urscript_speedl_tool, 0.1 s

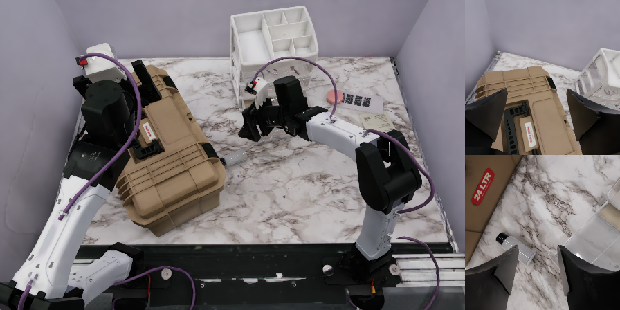R 42 844 567, -75 54 37, 54 19 82, 56. L -232 568 504, -17 8 98, 97 -18 19, 87. Camera 952, 0 87 49, 100 0 0

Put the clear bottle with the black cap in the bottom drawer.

speedl(in_tool([-0.014, -0.048, 0.030, 0.47, -0.15, -0.48]), a=5) # right
rq_move(90) # right
speedl(in_tool([0.000, 0.000, 0.000, 0.00, 0.00, 0.00]), a=5) # left
rq_move(0) # left
